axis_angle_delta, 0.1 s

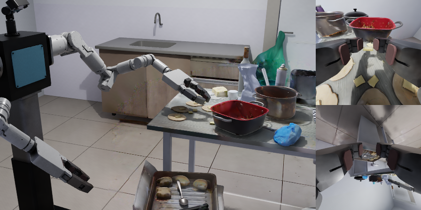R 554 -258 -63, 44 51 -74, -70 71 8, 54. L 835 511 91, 88 -26 -40, -29 -96 -3, 37. Base. Head 20 57. Camera 1304 -1281 734, -37 86 -34, 92 39 0

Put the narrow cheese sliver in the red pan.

right position: 0.0 0.0 0.0; gripper: 5.8
left position: 2.9 -2.3 3.6; rotation: 0.28 0.88 0.39 1.9; gripper: 3.6
base: 0.0 0.0 0.0
head: -0.1 -0.1
